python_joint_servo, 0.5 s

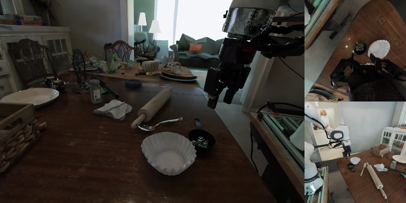R joints -6 -26 28 -161 15 140 52, 355 116 162, 6 -2 -100, 70 72 2, 68. Camera 452 530 334, 19 -89 -42, -97 -23 5
arm.servo_j([-0.106, -0.459, 0.485, -2.808, 0.253, 2.451, 0.916])
arm.gripper.move(0.068)

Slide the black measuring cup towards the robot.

arm.servo_j([-0.329, -0.241, 0.553, -2.784, 0.186, 2.601, 1.291])
arm.gripper.move(0.048)
